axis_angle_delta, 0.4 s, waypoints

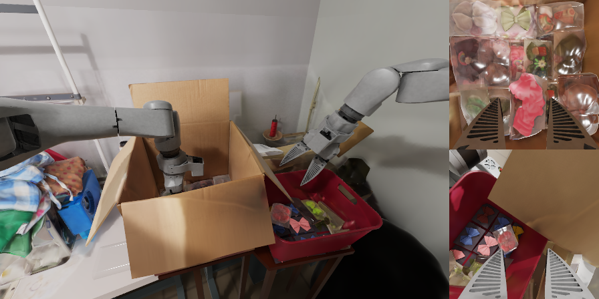R 531 -226 259, 17 35 -92, 70 61 36, 82. L 515 169 119, 1 -2 -100, -99 -16 -1, 93. Base. Camera 49 28 661, 84 -3 -54, -3 -100 1

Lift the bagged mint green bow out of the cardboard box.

right position: -1.5 5.6 13.2; rotation: 0.63 -0.06 -0.78 11.6; gripper: 9.1
left position: 5.6 0.4 0.7; rotation: 0.04 0.15 0.99 8.5; gripper: 8.9
base: 0.0 0.0 0.0
